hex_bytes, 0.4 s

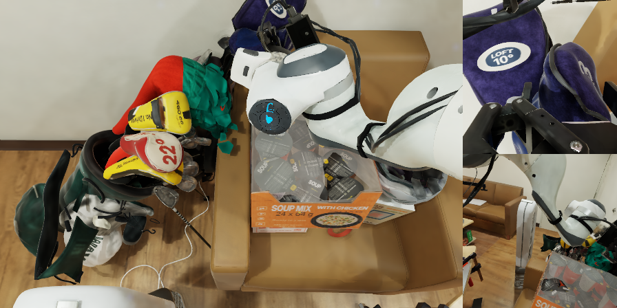R 114 573 592, 16 42 89, 51 74 -44, 76. Camera 906, 0 89 45, 100 0 0

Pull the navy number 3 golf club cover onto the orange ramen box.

93F7096378008008009A6
